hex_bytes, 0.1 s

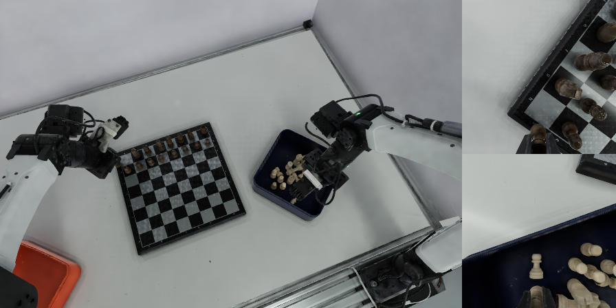R 186 712 205, -40 85 -33, -64 0 77, 10. L -305 714 284, 20 93 30, 84 -1 -55, 11. Camera 771, 0 92 39, 100 0 0

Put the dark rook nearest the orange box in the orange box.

83A8167DA7F98007F6FFF7A48107BA7FA7F47FEFFF
